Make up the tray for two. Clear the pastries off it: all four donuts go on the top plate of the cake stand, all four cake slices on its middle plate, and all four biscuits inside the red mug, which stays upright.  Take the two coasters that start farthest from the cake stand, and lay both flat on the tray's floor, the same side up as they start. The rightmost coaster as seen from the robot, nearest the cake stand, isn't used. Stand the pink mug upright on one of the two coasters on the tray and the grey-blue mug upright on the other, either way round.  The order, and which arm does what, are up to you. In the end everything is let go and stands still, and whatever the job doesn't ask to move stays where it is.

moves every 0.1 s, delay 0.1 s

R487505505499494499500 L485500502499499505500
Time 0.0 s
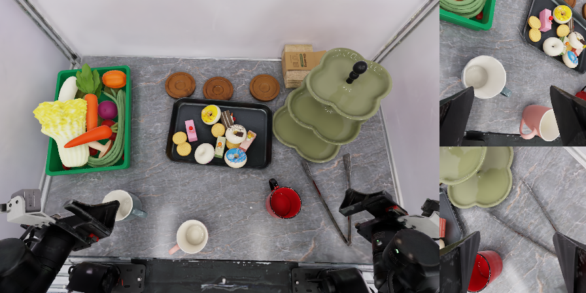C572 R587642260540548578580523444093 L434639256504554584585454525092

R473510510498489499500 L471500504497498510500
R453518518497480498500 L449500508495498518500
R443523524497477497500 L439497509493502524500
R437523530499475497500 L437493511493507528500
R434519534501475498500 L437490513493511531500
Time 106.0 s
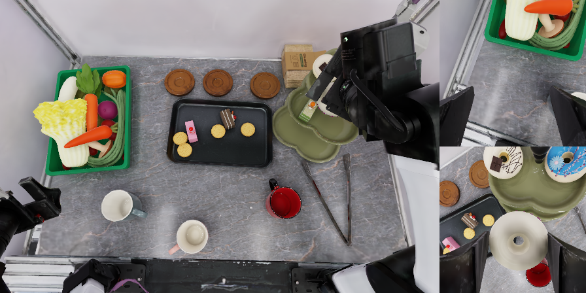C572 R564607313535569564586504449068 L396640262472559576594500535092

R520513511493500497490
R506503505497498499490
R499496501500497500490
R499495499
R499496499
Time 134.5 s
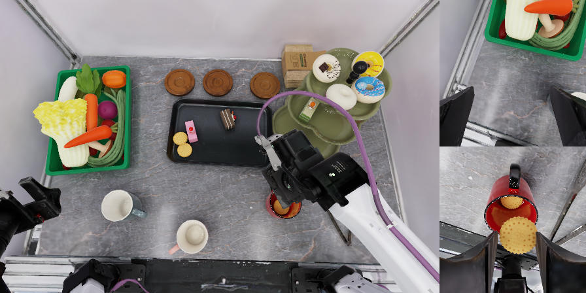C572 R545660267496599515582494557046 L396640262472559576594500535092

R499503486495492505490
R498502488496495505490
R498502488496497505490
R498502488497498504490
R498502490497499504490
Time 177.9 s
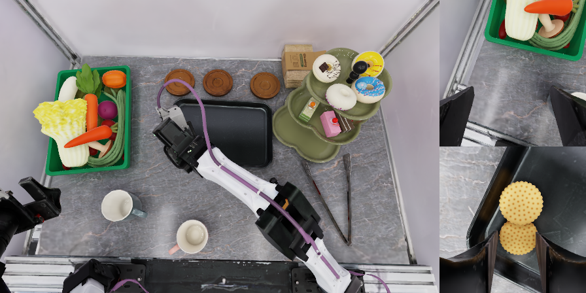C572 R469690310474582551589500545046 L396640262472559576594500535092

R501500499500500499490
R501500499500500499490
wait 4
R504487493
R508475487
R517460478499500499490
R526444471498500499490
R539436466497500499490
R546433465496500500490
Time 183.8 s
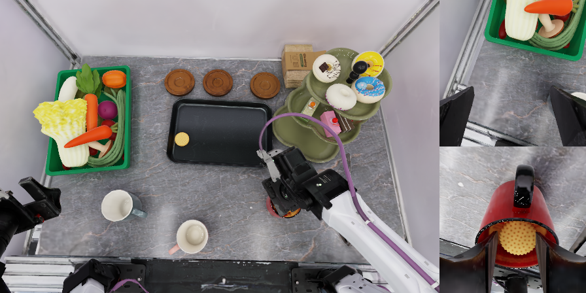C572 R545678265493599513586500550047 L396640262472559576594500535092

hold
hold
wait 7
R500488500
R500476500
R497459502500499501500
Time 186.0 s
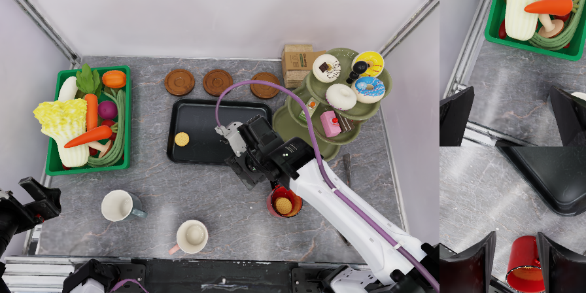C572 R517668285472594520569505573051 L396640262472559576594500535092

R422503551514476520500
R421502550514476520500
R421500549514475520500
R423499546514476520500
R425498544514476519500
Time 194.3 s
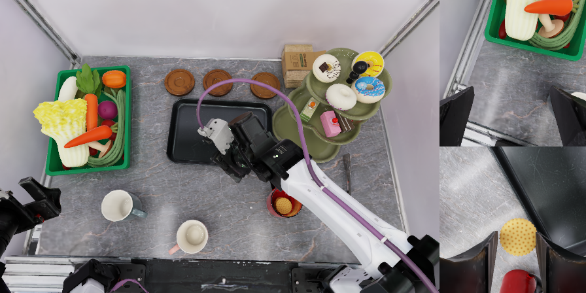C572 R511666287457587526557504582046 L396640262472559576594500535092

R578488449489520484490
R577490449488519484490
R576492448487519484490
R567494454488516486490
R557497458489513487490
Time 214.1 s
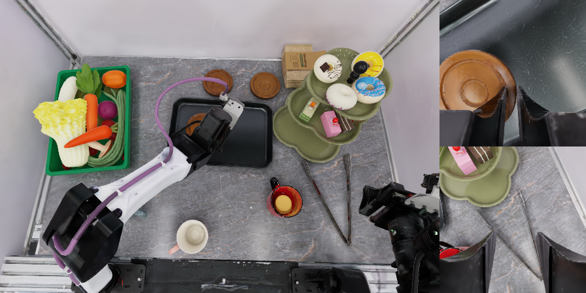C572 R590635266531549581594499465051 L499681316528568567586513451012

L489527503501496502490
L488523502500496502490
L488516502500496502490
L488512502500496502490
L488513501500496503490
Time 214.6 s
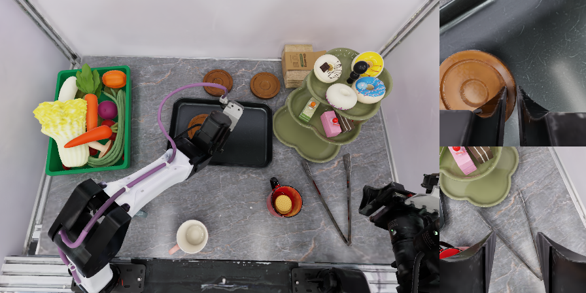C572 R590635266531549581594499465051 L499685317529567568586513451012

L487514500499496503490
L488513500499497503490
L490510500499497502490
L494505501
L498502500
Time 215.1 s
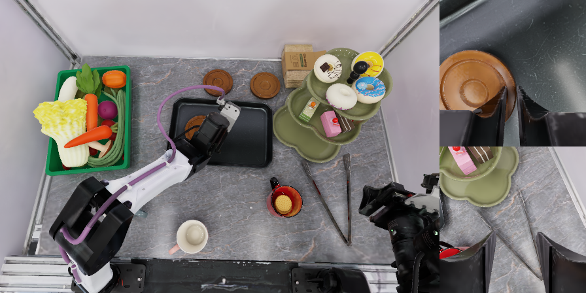C572 R590635266531549581594499465051 L496687317525568569588514454012

L499502499
L500502498
L500502498
L500502498
L500502498
L500502498
L500501498
L500501498
L500502498
L500501498499501501519
L500501498499501501519
L500501499499501501518
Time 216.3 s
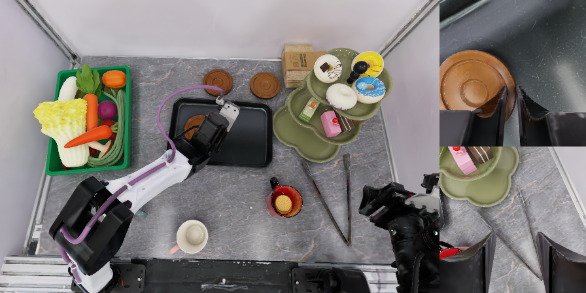C572 R590635266531549581594499465051 L496688317525568569588515455027

hold
hold
hold
L501498500
L502498501
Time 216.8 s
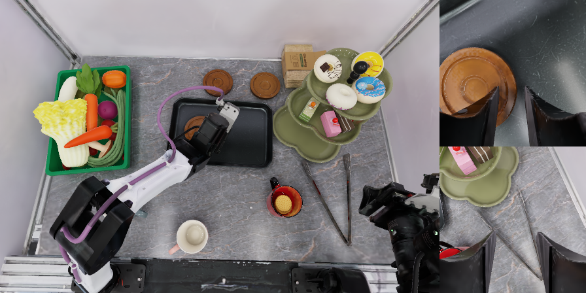C572 R590635266531549581594499465051 L495688317524569569588515454030

L502497501
L499485497
L497473492
L495463488
L494452486
L496455491503500497500
L498467494503500497500
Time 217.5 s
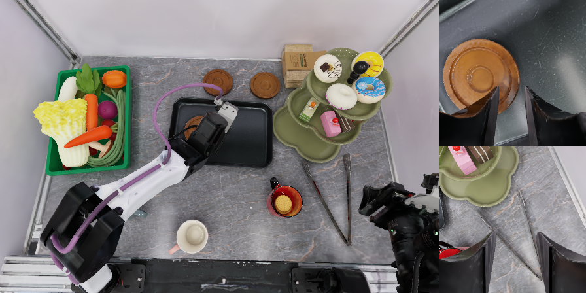C572 R590635266531549581594499465051 L493681314523570568588515454030

L499482496
L499491496
L500491497
L500491497
L500491498
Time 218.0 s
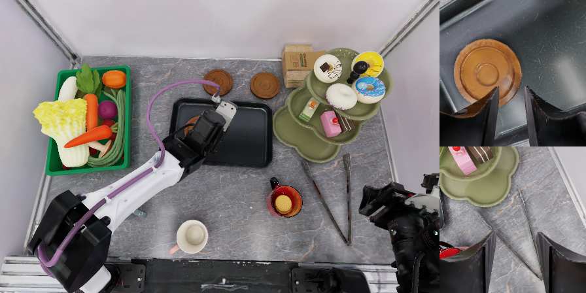C572 R590635266531549581594499465051 L493679313524569568588515454030

L501491498
L502492500
L502495500
hold
hold
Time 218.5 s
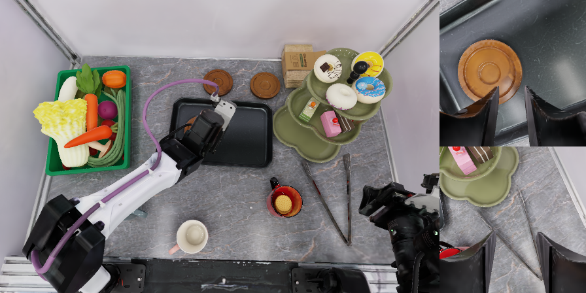C572 R590635266531549581594499465051 L493676313524568569588515454030

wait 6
L498500514500495498500
L496500529500490495500
L492498552501483491500
L489498572502477488500
L483501584501472487500
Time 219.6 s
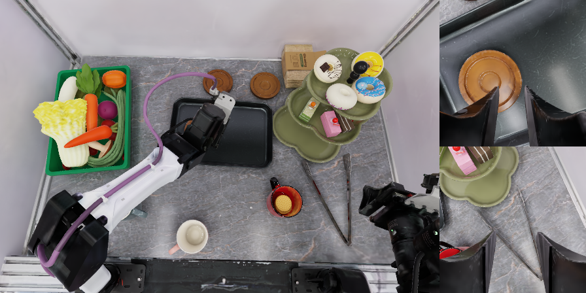C572 R590635266531549581594499465051 L494674323523565573593508464030

L480503584501470487500
L481503581500470487500
L481504576500471487500
L481506563499474489500
L480509550498477491500
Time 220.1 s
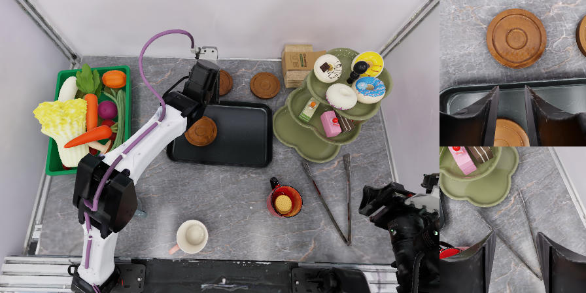C572 R590635266531549581594499465051 L492671355510558581599489495030

L481513527496484496500
L485514512496490499500
L487514502496494502500
L489511502497496502500
L490509504498496503500
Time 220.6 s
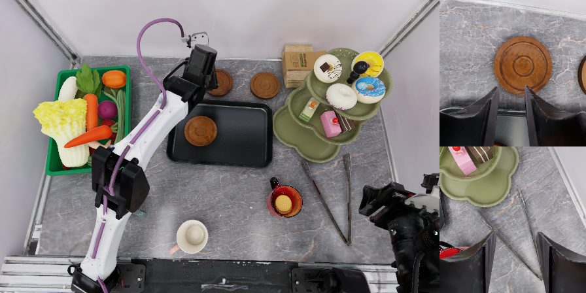C572 R590635266531549581594499465051 L491672361505560580598484506030

L490508505499496502500
L491507506500497502500
L492508503
L494506503
L497503502
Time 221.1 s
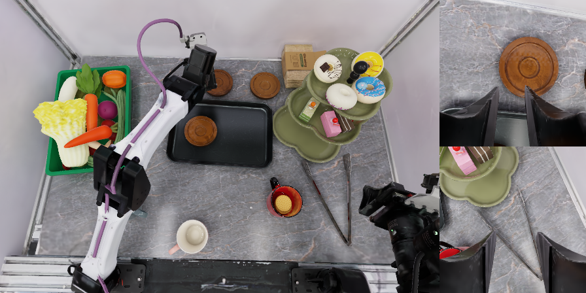C572 R590635266531549581594499465051 L488674362501561579598486510030

hold
L502500500
L502499500
L502498500
L503498500
L502498500
L502498500
L502498500
L502499500
L502499500
L500508505
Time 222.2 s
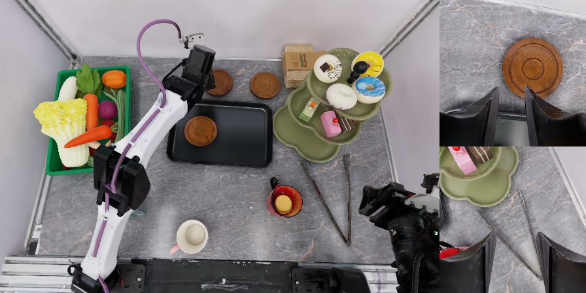C572 R590635266531549581594499465051 L488675362501561579598486510030

L499517509
L498526514
L498533516
L497530517
L496523517
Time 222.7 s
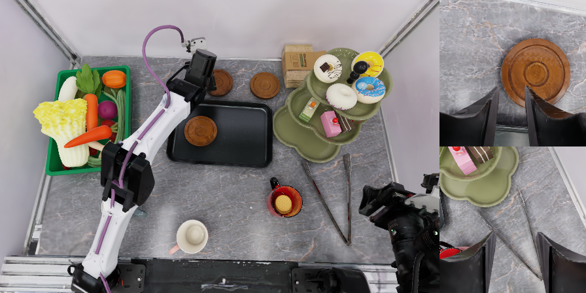C572 R590635266531549581594499465051 L488685365500562579599487511030

L498512516
L500506514
L501502510
L500502508
L500502505
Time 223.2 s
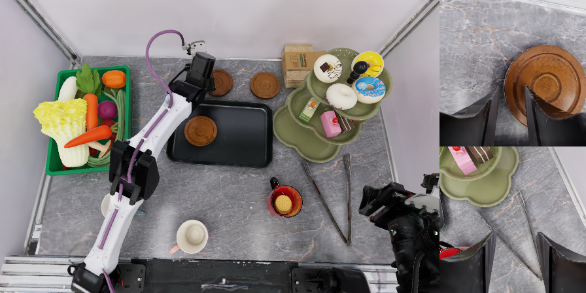C572 R590635266531549581594499465051 L488689369500561579598486511030

L499502504
L498502502
L498502502
L498502502
L498502502
L498502502
L498502501
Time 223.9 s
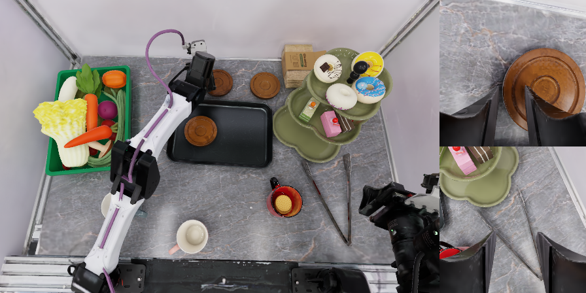C572 R590635266531549581594499465051 L488689370501560580598485510030

L499502500
L500502499
L500502499
L500502498
L500502498
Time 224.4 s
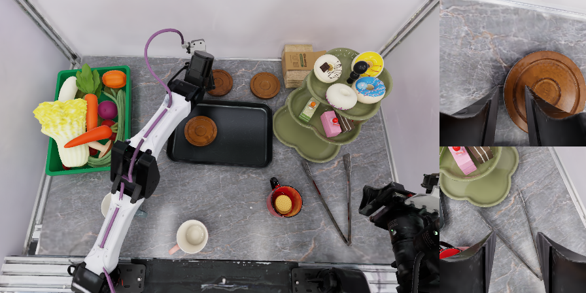C572 R590635266531549581594499465051 L487689371501560580598485509030

L500502498
L500502498499500500470
L500502498499500501470
L499503498498500501480
L499503497498500501489
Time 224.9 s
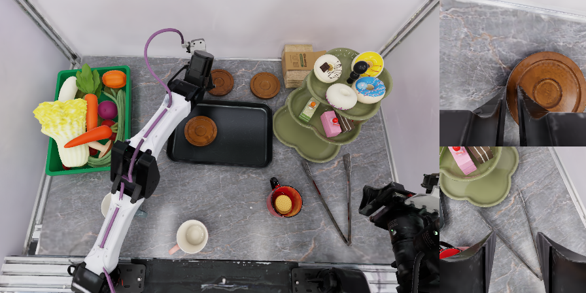C572 R590635266531549581594499465051 L488689371502560580598485509012

L499503497498500501489
L499503497499500501489
L499503497
L499503498
L499503498
L499503498
L499503498
L499503498
L499503498
L499503497
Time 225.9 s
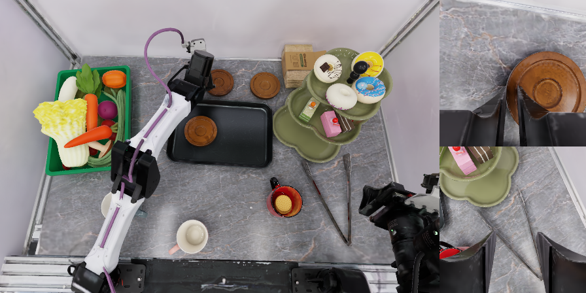C572 R590635266531549581594499465051 L488689371502560580598485509012

L499503497
L499503498
L499503498
L499503498
L499503498
L498491498
L498479498
L499463498501500501490
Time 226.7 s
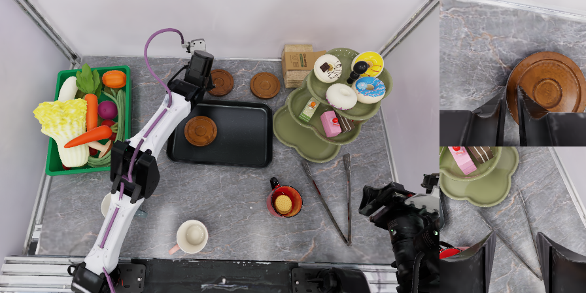C572 R590635266531549581594499465051 L487688370501561579599486509012

L501449501505500500490
L503439507510500498490
L503428510514499497490
L504429512515499496490
L505431514515499495490
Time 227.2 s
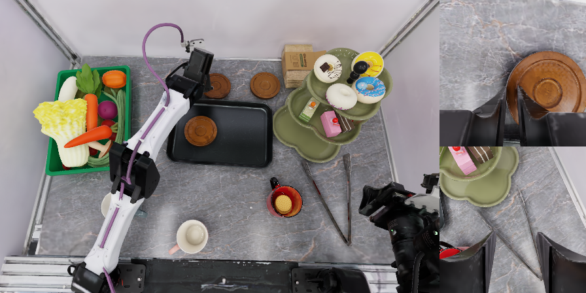C572 R590635266531549581594499465051 L484686366497566575599493510012

L508434516516500494490
L509438517516500493490
L510438518516500492490
L510437518517499492490
L510439518516499492490
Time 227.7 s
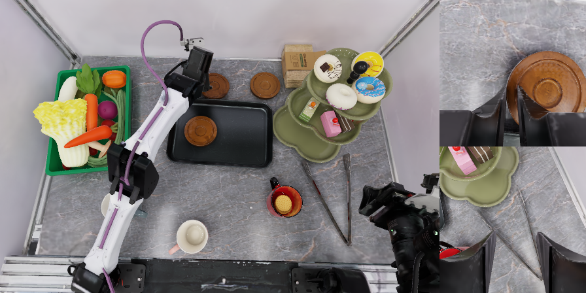C572 R590635266531549581594499465051 L484684366497566575599494510012

L510446517515499493490
L509461515512500494490
L507484509507500496490
L504504503
L502515500
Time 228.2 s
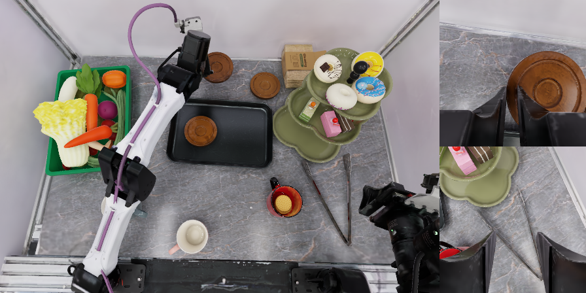C572 R590635266531549581594499465051 L486666371501553585599486508012

L500518498496500501490
L500518497496500501490
L500517497496500501490
L499517497496500501490
L499516497496500501490
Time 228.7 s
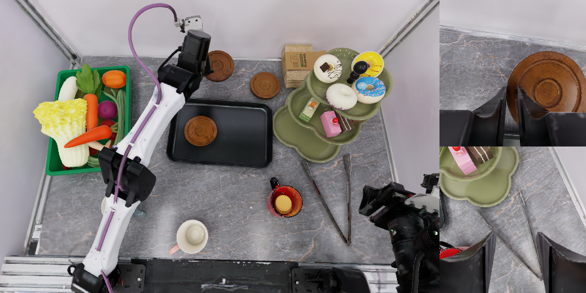C572 R590635266531549581594499465051 L487666372501553585598485508012

L499516497496500501490
L500515497497500501490
L500514498497500501490
L500511498
L501502501
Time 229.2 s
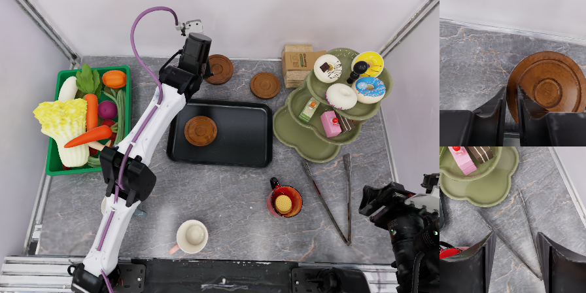C572 R590635266531549581594499465051 L486671370500556583599486509012

L501495501
L501493501
L501492502
L501492502
L501492502
L501492502
L501492502
L501493501
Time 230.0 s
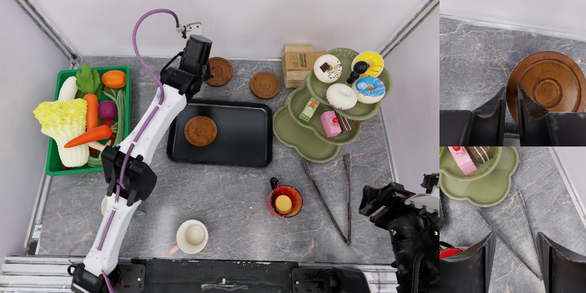C572 R590635266531549581594499465051 L486671370500556583599487509012

L500495501
hold
hold
L506496489500504500490
L512493477499508500490
L523489458499515500490
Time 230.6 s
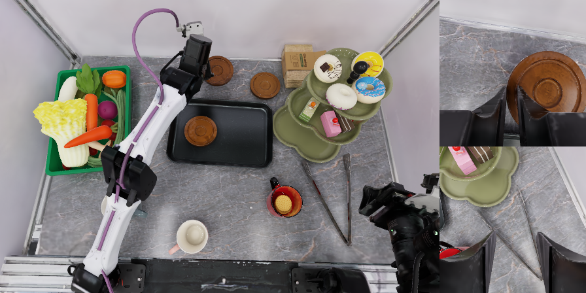C572 R590635266531549581594499465051 L486675368500559581599488509012

L533470449502520499490
L541458445506524497490
L545457445508526496490
L543472443506526496490
L539490441504526498490
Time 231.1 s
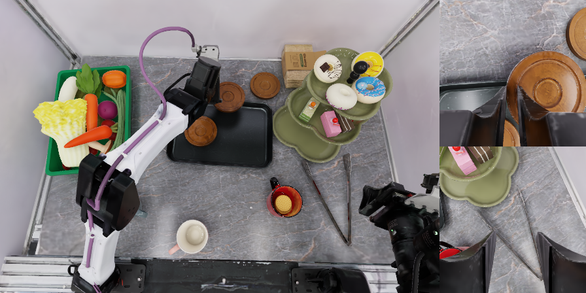C572 R590635266531549581594499465051 L499669344521561576598487484012

L534510445502524499490
L530522449501522499490
L521527468502516499490
L513528484503510498490
L506521498505505498490
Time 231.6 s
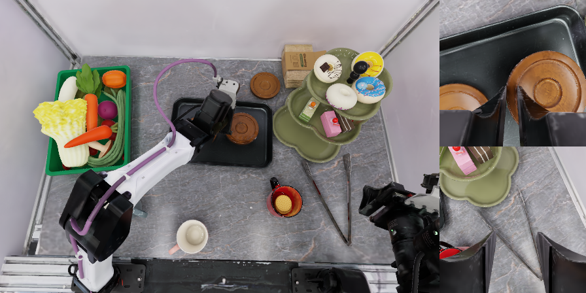C572 R590635266531549581594499465051 L508679325538564567591486462012

L503520504505503498490
L500525503503502500490
L498531501
L496531498
L495527497498502502490
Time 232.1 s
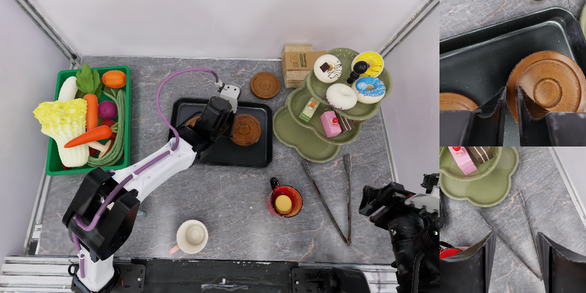C572 R590635266531549581594499465051 L510681326541558570591484461012

L495520497499502502490
L496515498
L495516497499502502490
L494517497498501503490
L495516496498501503490
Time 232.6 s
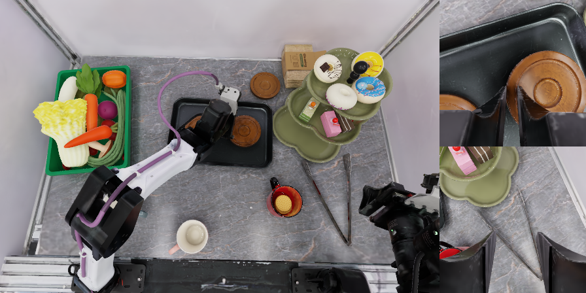C572 R590635266531549581594499465051 L510684326541558570590484460012

L497512497498501502490
L498507498
hold
L500498501
L500498501
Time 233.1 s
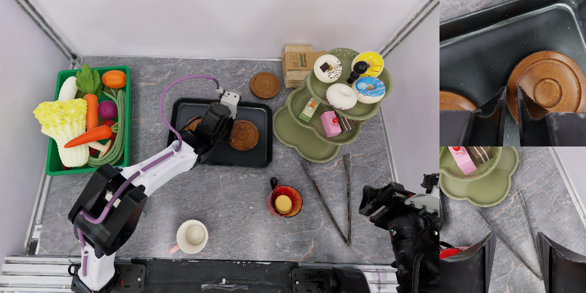C572 R590635266531549581594499465051 L509688325541560568590486459012

L500498501
L500498501
L500498501
L500498501
hold
hold
L500498501
L500498501500500500519
L500498501500500500519
L500498501500500500517
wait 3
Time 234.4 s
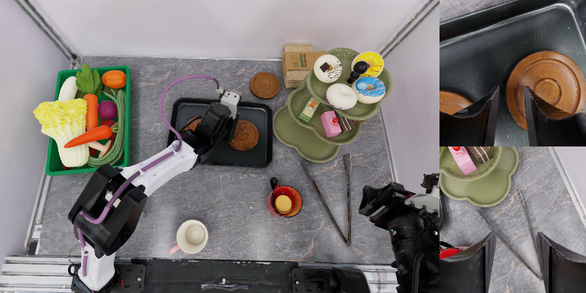C572 R590635266531549581594499465051 L509688325541560568590485459029

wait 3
L497488495
L494478488
L491468483
L490459479
L491466481
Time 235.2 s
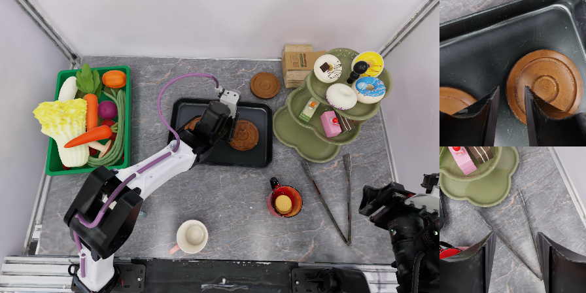C572 R590635266531549581594499465051 L508681324541560569590485459029

L494482485
L494501487498499502500
L494512487496499503500
L494512488496499503500
L495510489497499502500
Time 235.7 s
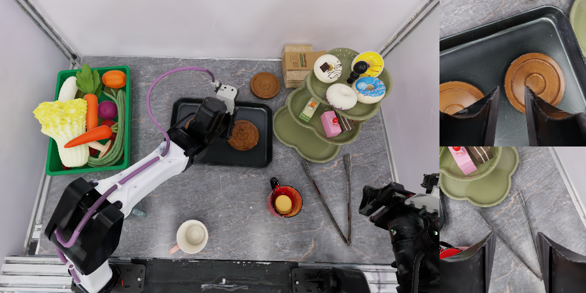C572 R590635266531549581594499465051 L507675322542558570590485458029

L496507491498500502500
L498502494
L501495498
L503491500
L502492500
